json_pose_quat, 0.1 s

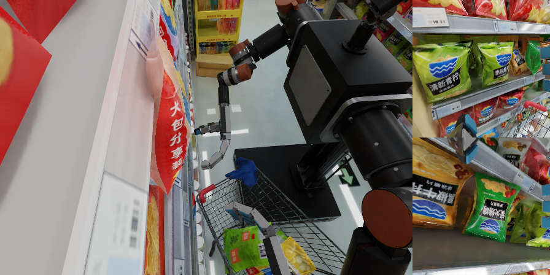R 471 17 -197, 99 0 -12, -4 -95 -31, 141, tips -101 -35 149, -163 -199 128, -135 -220 124, -105 -237 123. L 389 483 -137, 92 1 -38, 15 -93 33, 144, tips -105 35 147, -157 205 127, -127 222 126, -94 234 127. Camera 484 542 583, -5 -56 -83, -100 9 0
{"right": {"position": [0.471, 0.017, -0.197], "rotation": [0.103, -0.738, 0.119, -0.656], "gripper": 0.141, "thumb": [-0.101, -0.035, 0.149], "index": [-0.163, -0.199, 0.128], "middle": [-0.135, -0.220, 0.124], "ring": [-0.105, -0.237, 0.123]}, "left": {"position": [0.389, 0.483, -0.137], "rotation": [0.097, 0.817, 0.154, 0.548], "gripper": 0.144, "thumb": [-0.105, 0.035, 0.147], "index": [-0.157, 0.205, 0.127], "middle": [-0.127, 0.222, 0.126], "ring": [-0.094, 0.234, 0.127]}}

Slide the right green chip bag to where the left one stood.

{"right": {"position": [0.479, -0.027, -0.256], "rotation": [0.098, -0.747, 0.136, -0.643], "gripper": 0.142, "index": [-0.163, -0.200, 0.127], "middle": [-0.136, -0.220, 0.124]}, "left": {"middle": [-0.127, 0.221, 0.126], "ring": [-0.095, 0.235, 0.127]}}
